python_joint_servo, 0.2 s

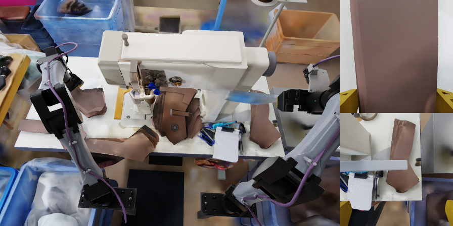R joints -40 90 110 -88 -19 -37, 276 -390 311, 49 1 -87, 2 -100 -1, 93. L joints 28 131 112 -57 -4 -26, 439 473 64, 18 18 -97, 80 -59 4, 68. Camera -94 7 864, 49 1 -87, 5 -100 2
right.servo_j([-0.694, 1.566, 1.916, -1.528, -0.325, -0.639])
right.gripper.move(0.093)
left.servo_j([0.484, 2.289, 1.961, -0.999, -0.072, -0.448])
left.gripper.move(0.068)

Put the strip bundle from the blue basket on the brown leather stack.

left.servo_j([0.486, 2.343, 1.922, -0.921, -0.084, -0.464])
left.gripper.move(0.049)
